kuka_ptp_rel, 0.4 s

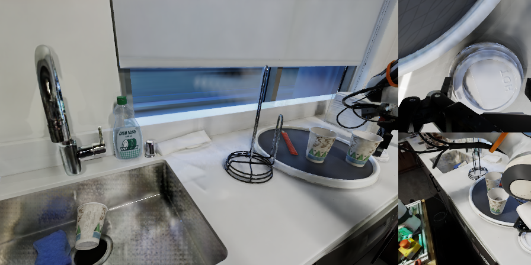R joints -11 36 -34 -98 24 127 96, 515 -425 18, 0 0 -100, 50 -87 0, 85. Camera 146 547 392, 84 -36 -41, -37 -93 5

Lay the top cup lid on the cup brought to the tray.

GRIP(42.0)
